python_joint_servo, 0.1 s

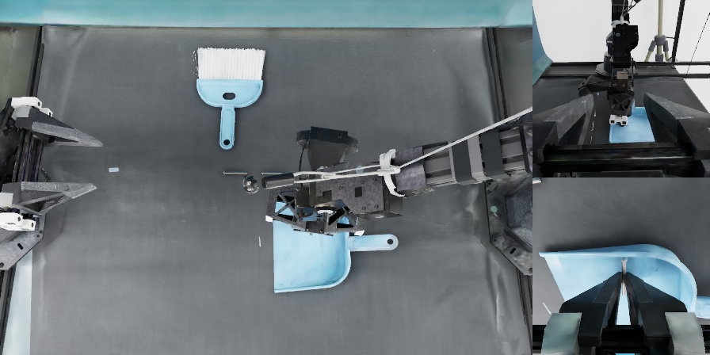R joints 2 21 20 1 49 99, -14 -79 14, 1 0 -100, -14 -99 0, 2. L joints 1 -63 75 6 -12 -7, -1 206 287, 0 -100 2, -100 0 1, 48. Camera -171 -11 815, 28 1 -96, 1 -100 -1
right.servo_j([0.035, 0.369, 0.352, 0.026, 0.855, 1.721])
right.gripper.move(0.002)
left.servo_j([0.024, -1.108, 1.304, 0.109, -0.217, -0.126])
left.gripper.move(0.048)

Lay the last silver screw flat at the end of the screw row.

right.servo_j([0.032, 0.320, 0.342, 0.024, 0.921, 1.694])
right.gripper.move(0.000)
